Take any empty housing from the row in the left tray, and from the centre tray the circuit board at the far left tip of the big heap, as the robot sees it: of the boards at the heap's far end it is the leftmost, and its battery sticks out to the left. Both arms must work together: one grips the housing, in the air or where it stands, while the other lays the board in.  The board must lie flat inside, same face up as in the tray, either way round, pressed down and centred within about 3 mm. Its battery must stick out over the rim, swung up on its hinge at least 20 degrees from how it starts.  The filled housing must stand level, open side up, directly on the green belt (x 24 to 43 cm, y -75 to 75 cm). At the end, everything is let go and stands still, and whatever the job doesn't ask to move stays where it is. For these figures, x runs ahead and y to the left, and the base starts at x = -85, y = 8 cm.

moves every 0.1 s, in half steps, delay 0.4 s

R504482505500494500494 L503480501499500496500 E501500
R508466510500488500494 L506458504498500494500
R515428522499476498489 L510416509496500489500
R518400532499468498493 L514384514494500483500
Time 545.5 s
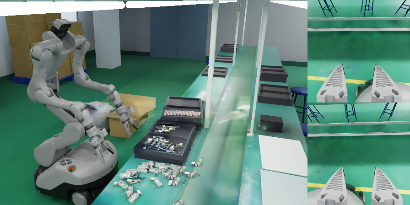C521 R424765671549586484466503406119e314660719 L460766777547587483465500406119e352660827 E500533

R521380533497462497489 L514364514492500479495
R524374532497460497493 L512360515492500479495
R529368532499458496489 L514358514491500480495
R529366532497458497493 L514358514491502480500
R530366529497456492489 L516358513492502479500
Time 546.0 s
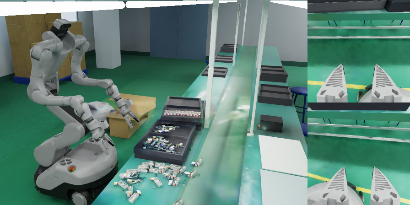C521 R428749677553585494484503401103e311660711 L464746778556580479466500406118e345658831 E500533

R518418515497476499493 L507416508496500489500
R517418506494478502500e548428329 L507416508496500489500
R521390518492468503493e569406323 L514382510494500483500
R530350523491456499493e589382320 L519354510492502479500
R533334515492454495493e595372341 L516360509491502480495
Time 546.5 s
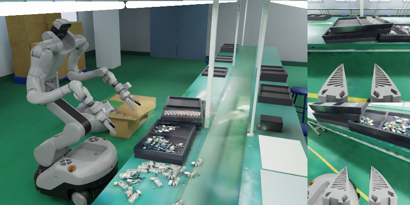C521 R434718689556582515520505402085e313657684 L469710782570567474465500406112e335654837 E500533

R541338502491458493500e587374378 L517364511492500479495
R535388498493472494500 L511400507494500485500
R529424498495484493500 L509432501497500491500
R516464498497494497500 L504468499
R509486495e504480488 L502488499
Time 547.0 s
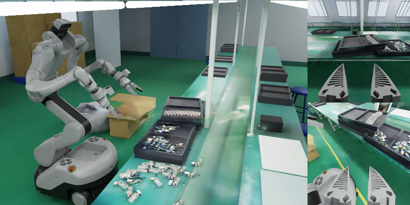C521 R437696698549582529544505410074e325641655 L473682784578555470465499406110e333653839 E500533

Re496486489
R503496497
hold
hold
hold
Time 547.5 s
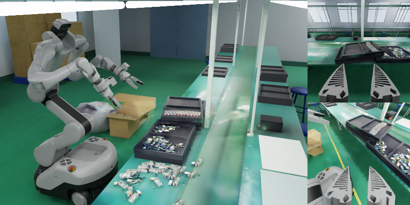C521 R441681699547582533557501418073e335628645 L474668786582548470465500406107e334653839 E500533

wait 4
B505499501
B510497501
B514496500
B518494500
B520493500
B521492500
B521492500
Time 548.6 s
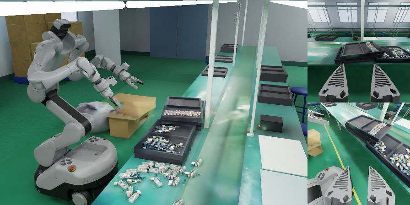C521 R442680698547582533557501418073e335627644 L475667785582548469465500406107e335653838 E500533

B521492500
B521492500
B521492501
B521492501
B520492500
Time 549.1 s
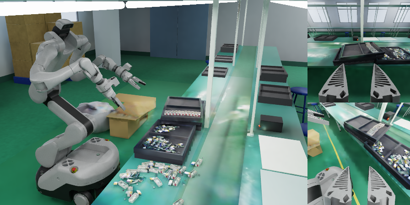C521 R447680695547582533557501418073e340627641 L479667782582548469465500406107e339653835 E500533

B520492500
B520492500
B521492500
B521492500
B521492500
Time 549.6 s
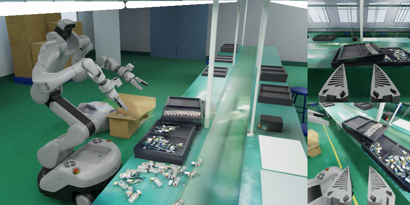C521 R452680691547582533557501418073e345627637 L484667778582548469465500406107e344653831 E500533

B521492500
B521492500
B521492500
B521492500
B521492500
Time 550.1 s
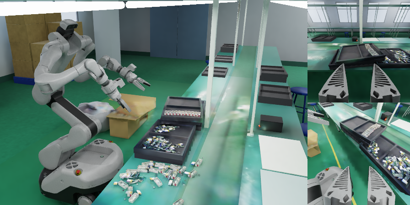C521 R456680687547582533557501418073e350627633 L489667774582548469465500406107e349653827 E500533

B521492500
B520492500
B520492500
B520492500
B521492500
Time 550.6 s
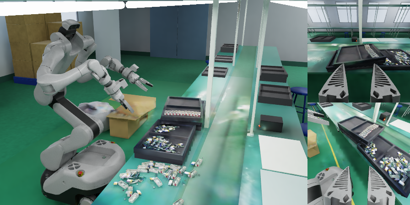C521 R461680683547582533557501418073e354627629 L494667771582548469465500406107e354653824 E500533

B521492500
B521492500
B521491500
B521491500
B521491500
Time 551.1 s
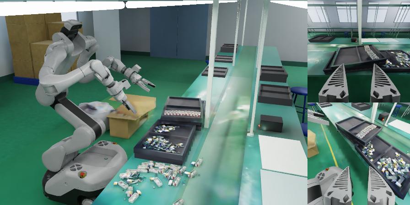C521 R466680680547582533557501418073e359627626 L499667767582548469465500406107e358653820 E500533

B521492500
B521492500
B521492500
B521492500
B521492500
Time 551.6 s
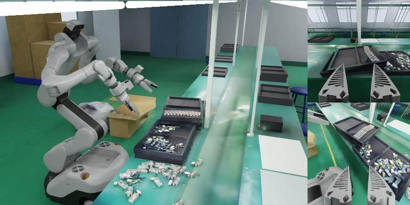C521 R471680676547582533557501418073e364627622 L503667763582548469465500406107e363653816 E500533

B521492500
B520492500
B520492500
B520492500
B521492500
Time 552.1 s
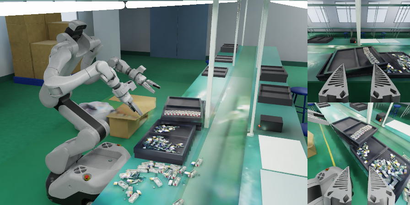C521 R476680672547582533557501418073e369627618 L508667759582548469465500406107e368653812 E500533

B521492500
B521492500
B521492500
B521492500
B521492500
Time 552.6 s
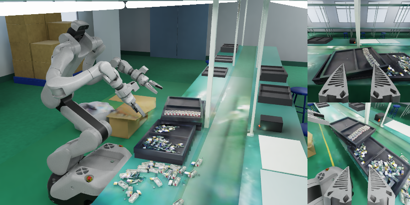C521 R480680668547582533557501418073e374627614 L513667755582548469465500406107e373653808 E500533

B521492500
B521492500
B520492500
B520492500
B520492500
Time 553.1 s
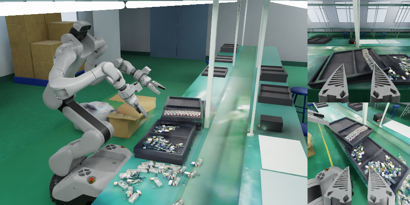C521 R485680664547582533557501418073e378627610 L518667751582548469465500406107e378653804 E500533

B521492500
B521492500
B521492500
B521491500
B521491500
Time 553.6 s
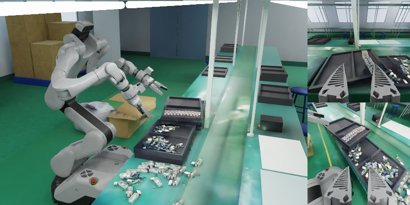C521 R490680661547582533557501418073e383627607 L522667748582548469465500406107e382653801 E500533

B521492500
B521492500
B521492500
B521492500
B521492500
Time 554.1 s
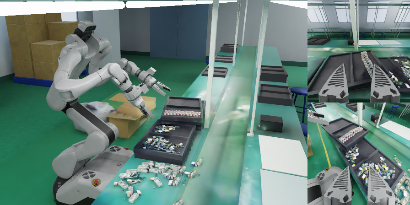C521 R494680657547582533557501418073e387627603 L527667744582548469465500406107e387653797 E500533

B520492500
B520492500
B520492500
B521492500
B521492500
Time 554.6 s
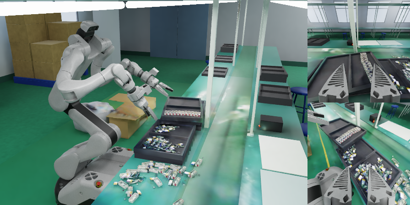C521 R500680653547582533557501418073e393627599 L532667740582548469465500406107e392653793 E500533

B521492500
B521492500
B521492501
B521492500
B521492500
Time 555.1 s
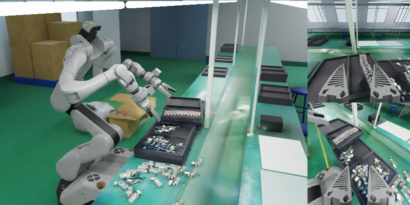C521 R504680649547582533557501418073e398627595 L537667736582548469465500406107e397653789 E500533

B521492500
B521491500
B520491500
B520491500
B520492500
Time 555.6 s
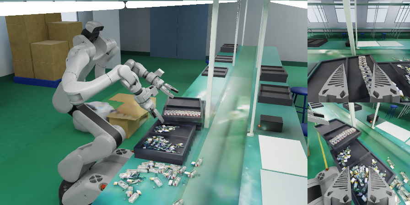C521 R509680645547582533557501418073e402627591 L542667732582548469465500406107e402653785 E500533

B521492500
B521492500
B521492500
B521492500
B521492500
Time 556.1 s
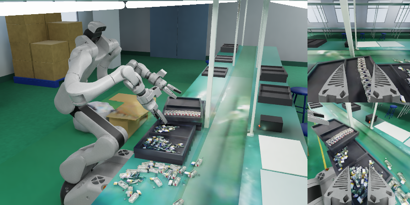C521 R514680641547582533557501418073e407627587 L547667728582548469465500406107e406653781 E500533

B521492500
B521492500
B521492500
B516493500
B511495500
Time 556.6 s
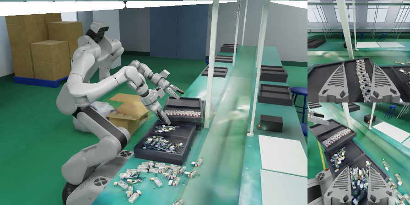C521 R519680637547582533557501418073e412627583 L551667724582548469465500406107e411653777 E500533

B506496500
hold
hold
hold
hold
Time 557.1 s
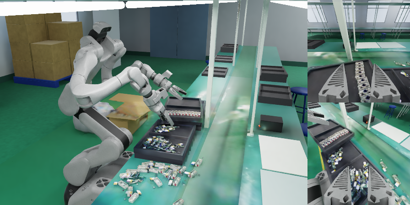C521 R523680634547582533557501418073e416627580 L556667721582548469465500406107e415653774 E500533

R509512501500500500486 L505512496499498503486
R518524502499500503486 L509526495500496504486
R540548504496498506481 L518554491503490509480
R558564506494498507488e561496514 L527576488506486515486
R571566508492500507481e573494518 L533582486504484516488
R584562501491500505488 L535580485503482514495
R583562506493500505488 L526562488502486512500
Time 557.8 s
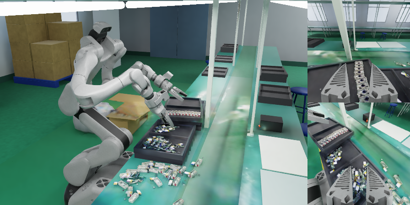C521 R525685634545583532557501418054e419628581 L557671719582550471467499406088e417655771 E500533

R575564513493498505494 L518540491501492508500
R554546512495498504500 L509518497
R540526511497500503500 L502506499
R523510504e524488506
R510500505e509488497
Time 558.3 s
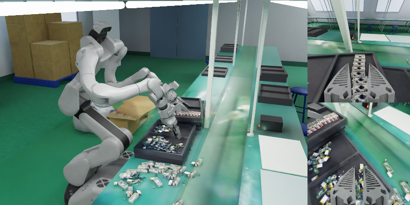C521 R539706635537589527557501418027e435628587 L563690716578560482479498402073e427659760 E500533

R508492499
hold
hold
hold
R498504501 L501504502
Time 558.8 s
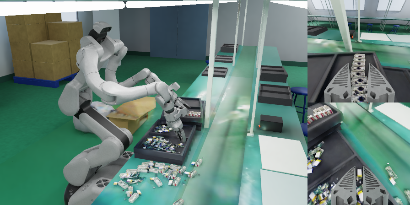C521 R545712637535590525558501418025e443627592 L564691716577561483480498402073e428660758 E500533

R496508500499502498500 L503506501
R497518499 L504510500
R495524504 L507512502499498498500
R496524501 L509516501
R498524501e500494496 L507516502502498499500
R499516503e504490492 L505512502
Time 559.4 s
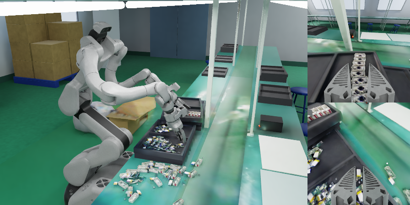C521 R546713636536590524557500418025e442628592 L564692716577562483480499402073e428660758 E500533

R502506499 L504506500
R499506498 L504502500
R497506499
R497506499
R497506499
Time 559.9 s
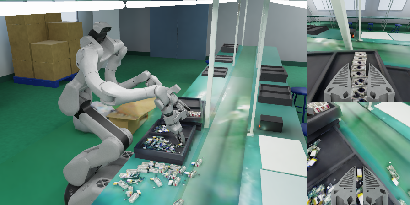C521 R545717636536590525557500418025e441628591 L565695716577561485481499402073e427660758 E500533

R497506499
R497506499
R497506499
R497506499
R497506499
R497502499
R497498499 L503502501
R497500497501500502495 L503502501500500500491
R492502496501500502495 L500500500500500500491
R492504496501500502486 L499500498500500500475
R496504500500500500489 L499502498500500500479
R497504503500500500494 L500502500500500500487
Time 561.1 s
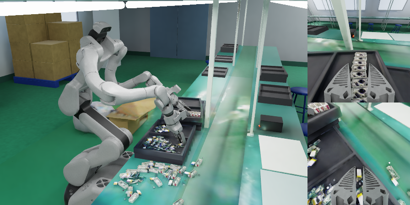C521 R545716636536590525557500418024e441627591 L566696716578561485481499402070e427660758 E500533

R495504504501500502494 L500502500500500500487
R495502504501500502494e502492495 L498502501500500500487
R495502504
R497502503
R499504503
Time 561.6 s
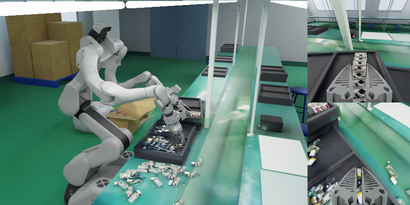C521 R545716635536590524557499418016e441627590 L566695716578561485481499402056e427660758 E500533

hold
hold
hold
R500498500 L500498500
R500494500 L500494500
